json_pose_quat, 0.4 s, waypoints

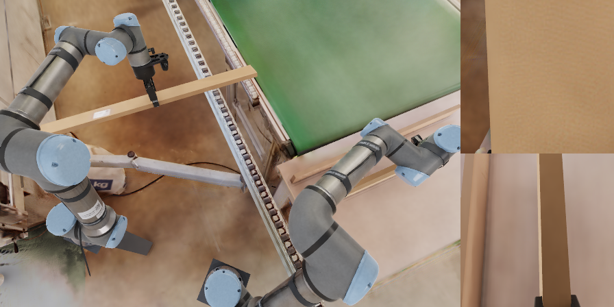R 689 -822 258, 35 -25 -90, -71 -70 -8, 20. L 533 205 278, -28 -23 -93, -69 -62 36, 78. Camera 44 -314 1187, 38 15 -91, 37 -93 0
{"right": {"position": [0.689, -0.822, 0.258], "rotation": [0.048, 0.898, -0.383, 0.213], "gripper": 0.020}, "left": {"position": [0.533, 0.205, 0.278], "rotation": [0.166, 0.898, -0.400, -0.082], "gripper": 0.078}}

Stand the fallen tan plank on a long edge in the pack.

{"right": {"position": [0.721, -0.793, 0.123], "rotation": [0.100, 0.903, -0.371, 0.193], "gripper": 0.000}, "left": {"position": [0.510, 0.037, 0.290], "rotation": [0.283, 0.858, -0.405, -0.141], "gripper": 0.038}}
